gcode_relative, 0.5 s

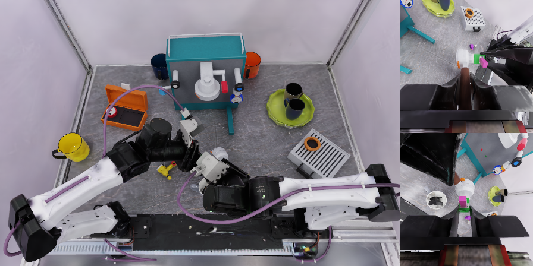R 132 -52 203, 81 28 -52, 56 -65 52, 26. L 164 24 215, 26 -84 -48, -84 -45 32, 22. Camera -162 11 952, 49 3 -87, 1 -100 -2

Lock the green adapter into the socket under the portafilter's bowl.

T1 G91 G1 X2.3 Y-5.0 Z1.8 A12.5 B7.7 C-4.4 S0.0
T2 G91 G1 X-0.1 Y0.3 Z0.1 A0.0 B0.0 C0.0 S0.0
